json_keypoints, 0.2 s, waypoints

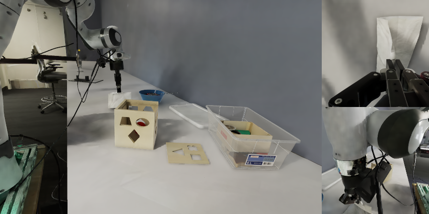R 478 381 107, 2 -26 -97, 22 94 -25, 8. Camera 238 -632 345, 43 85 -30, 90 -44 6
{"arm": {"points": [476.1, 412.0, 223.3, 475.2, 368.0, 110.7, 481.3, 394.7, 103.8]}}

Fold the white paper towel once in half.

{"arm": {"points": [495.5, 453.0, 193.1, 490.5, 406.4, 82.2, 494.9, 425.4, 75.9]}}
